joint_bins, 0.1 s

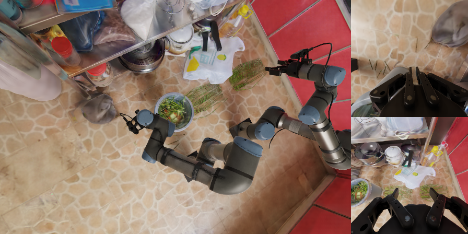R joints -73 -53 -111 -76 81 15, 374 -316 582, 51 0 -86, -2 -100 -1, 88. L joints -53 -96 -121 -55 88 -66, 450 403 239, 1 -4 -100, 98 20 0, 14. Camera 415 509 1404, -4 -25 -97, -47 -85 24

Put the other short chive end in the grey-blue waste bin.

128 128 128 128 128 128 255 130 115 126 144 129 134 39
